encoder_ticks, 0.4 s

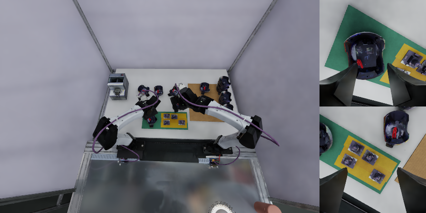R joints 53 81 71 -38 13 19, 244 -29 196, 57 38 -73, 50 -86 -6, 85. L joints -39 74 47 -44 -21 -67, 219 171 85, 46 10 -88, 48 -86 15, 50. Camera -182 57 966, 47 5 -88, 4 -100 -3
2646,2973,2853,1613,2192,2267,85,1604,2889,2579,1548,1809,1289,50

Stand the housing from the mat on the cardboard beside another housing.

2655,2986,2858,1619,2200,2277,86,1711,2888,2652,1586,1913,1588,41
